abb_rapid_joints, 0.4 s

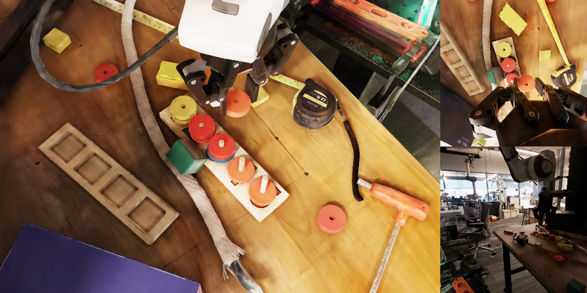R joints 5 8 -3 -127 2 136 -68, 548 26 96, 2 1 -100, -93 36 -2, 36. Camera 780 204 537, -34 -30 -89, -67 75 1
MoveAbsJ [5.4,7.9,-3.0,-127.2,2.0,136.3,-68.2], vmax, fine, tool0;
g_MoveTo 35.5;

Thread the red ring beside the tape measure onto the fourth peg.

MoveAbsJ [6.5,14.4,-0.6,-118.6,1.2,132.7,-76.6], vmax, fine, tool0;
g_MoveTo 0.0;
